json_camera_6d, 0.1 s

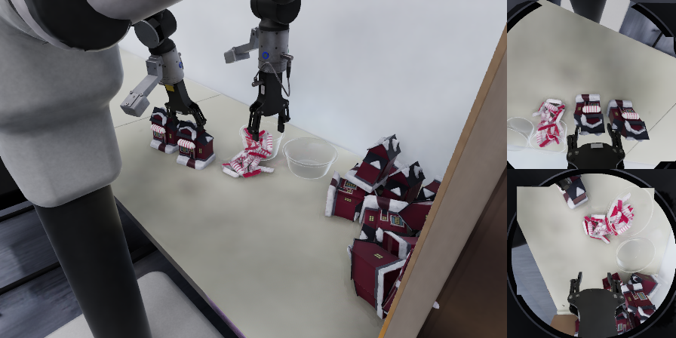R 34 -86 753, -1 83 55, 81 -32 49, 63. L -175 -120 899, 12 67 73, -89 -25 38, 70. Camera 522, 2 -83 -56
{"right": {"position": [0.034, -0.086, 0.753], "rotation": [-0.580, -0.453, 0.677, 0.815, -0.316, 0.486], "gripper": 0.063}, "left": {"position": [-0.175, -0.120, 0.899], "rotation": [-0.440, 0.695, -0.569, -0.890, -0.255, 0.377], "gripper": 0.070}}

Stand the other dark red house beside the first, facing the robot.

{"right": {"position": [0.034, -0.086, 0.753], "rotation": [-0.580, -0.452, 0.677, 0.814, -0.317, 0.486], "gripper": 0.064}, "left": {"position": [-0.164, -0.151, 0.882], "rotation": [-0.497, 0.654, -0.570, -0.859, -0.280, 0.428], "gripper": 0.070}}
